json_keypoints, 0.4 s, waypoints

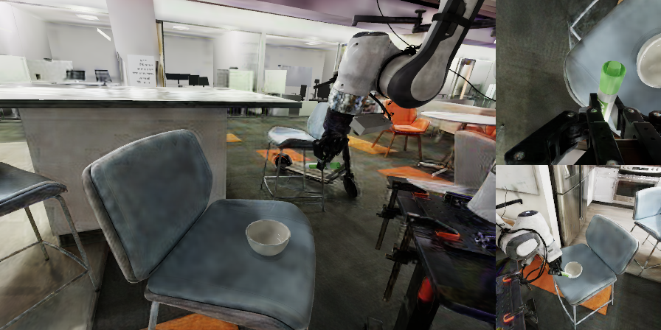R 420 -36 252, 16 -14 -98, 56 83 -3, 17. Camera 400 668 485, 32 -88 -34, -93 -36 5
{"arm": {"points": [400.7, -19.1, 369.1, 409.0, -51.1, 252.2, 430.0, -20.2, 251.2]}}

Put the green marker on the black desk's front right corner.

{"arm": {"points": [345.1, -43.2, 399.6, 352.4, -73.8, 283.4, 369.2, -62.9, 283.3]}}
